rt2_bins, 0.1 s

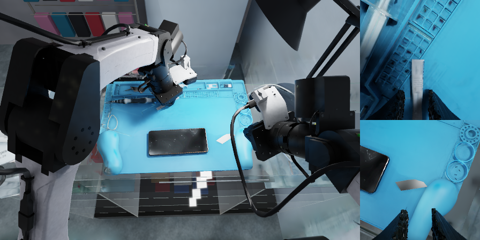R 268 -181 114, 51 24 -82, 42 -91 0, 24. L 423 15 17, 8 -15 -99, -83 -55 1, 25. Camera 54 -2 561, 48 -3 -87, -3 -100 2

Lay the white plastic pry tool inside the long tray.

0 128 128 128 128 128 128 194 128 128 128 128 128 126 247
